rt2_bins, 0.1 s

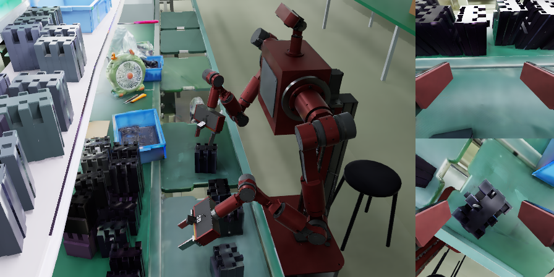R 339 -136 176, 24 18 -96, 58 -81 -1, 91. L 469 420 144, 78 -1 -63, -2 -100 -1, 91. Camera 473 1313 1171, -9 -82 -56, -99 10 0

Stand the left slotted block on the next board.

0 126 128 126 127 128 96 0 128 128 128 128 128 128 2
